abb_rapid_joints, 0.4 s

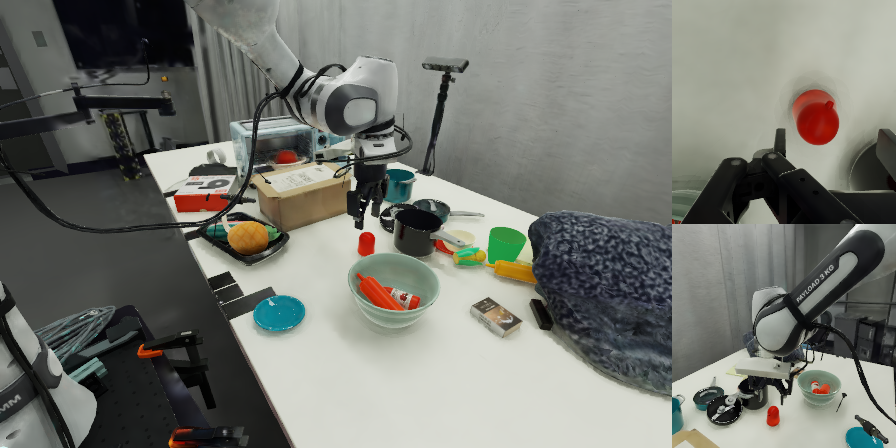R joints 25 30 -17 -105 12 135 72, 640 104 94, 1 1 -100, 94 33 2, 69. Camera 212 -412 470, 47 72 -50, 84 -55 0
MoveAbsJ [24.6,30.3,-17.0,-105.5,11.8,135.1,72.4], vmax, fine, tool0;
g_MoveTo 68.7;

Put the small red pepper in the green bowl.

MoveAbsJ [23.1,35.9,-15.4,-105.0,13.8,140.9,71.2], vmax, fine, tool0;
g_MoveTo 69.2;
